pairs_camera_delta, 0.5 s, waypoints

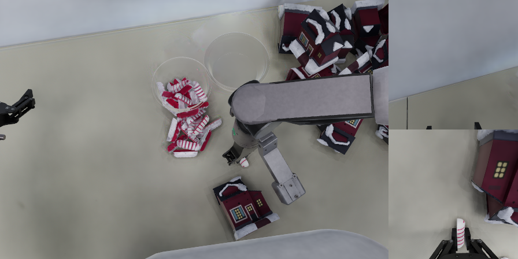R 100 58 871, 0 33 94, -85 49 -17, 11. L -339 -63 730, 9 -59 80, 99 11 -3, 70. Camera 855, 0 -33 -94

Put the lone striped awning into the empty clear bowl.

R: position x=+4 y=-25 z=-20 rotation rx=+0.5 ry=-0.3 rz=+0.4 grip=-7
